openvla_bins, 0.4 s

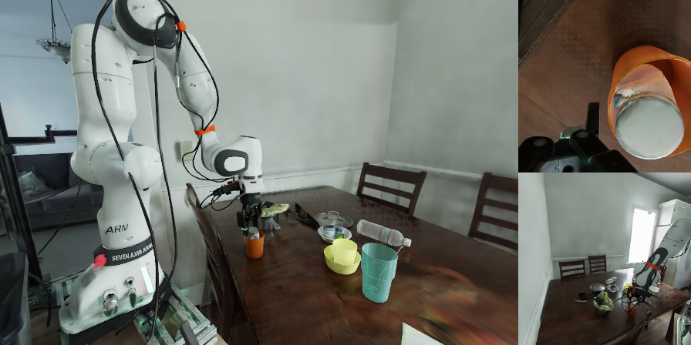R -31 216 782, 1 98 21, 49 -19 85, 63. Camera 485, -3 -98 -21

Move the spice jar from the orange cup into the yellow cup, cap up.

129 128 128 127 128 129 5
